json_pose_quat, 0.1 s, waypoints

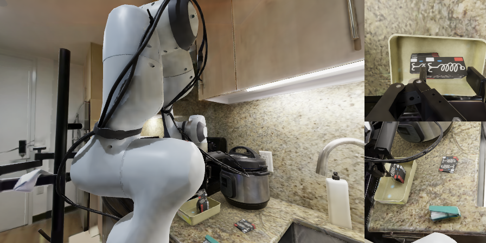R 380 238 125, 1 -2 -100, -100 -3 -1, 55. Camera -100 -287 404, 59 80 6, 81 -59 -4
{"arm": {"position": [0.380, 0.238, 0.125], "rotation": [0.006, 0.718, -0.696, 0.010], "gripper": 0.055}}

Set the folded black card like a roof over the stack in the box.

{"arm": {"position": [0.399, 0.252, 0.123], "rotation": [0.026, 0.724, -0.689, 0.028], "gripper": 0.052}}
